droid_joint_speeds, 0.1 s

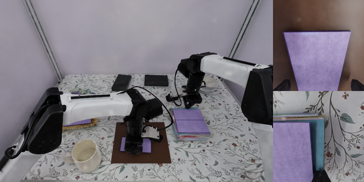R joints 20 130 115 -76 0 -71, 406 -243 77, -1 -1 -100, 100 3 -1, 0. L joints -59 139 118 -72 0 32, 235 8 22, -2 4 -100, -100 2 2, 84. Camera -81 -20 578, 77 4 -64, 4 -100 -1

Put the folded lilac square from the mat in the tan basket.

[0.00, 0.00, 0.00, 0.00, 0.00, 0.00, 1.00, -0.02, -0.04, -0.12, 0.12, -0.04, -0.03, 0.03]
